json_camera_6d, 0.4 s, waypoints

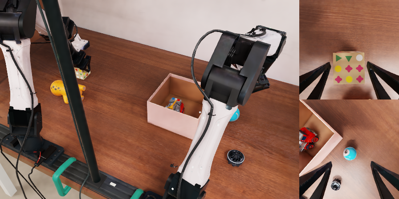R 297 -25 911, -10 50 86, 96 -17 22, 88. L -299 -137 1172, 17 43 89, 92 25 -29, 84. Camera 717, 0 -75 -66
{"right": {"position": [0.297, -0.025, 0.911], "rotation": [-0.258, -0.849, 0.461, 0.961, -0.175, 0.215], "gripper": 0.088}, "left": {"position": [-0.299, -0.137, 1.172], "rotation": [0.349, -0.869, 0.351, 0.922, 0.252, -0.294], "gripper": 0.084}}

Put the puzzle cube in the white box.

{"right": {"position": [0.295, -0.027, 0.914], "rotation": [-0.270, -0.844, 0.463, 0.957, -0.181, 0.227], "gripper": 0.088}, "left": {"position": [-0.299, -0.135, 1.172], "rotation": [0.355, -0.864, 0.356, 0.921, 0.257, -0.294], "gripper": 0.085}}
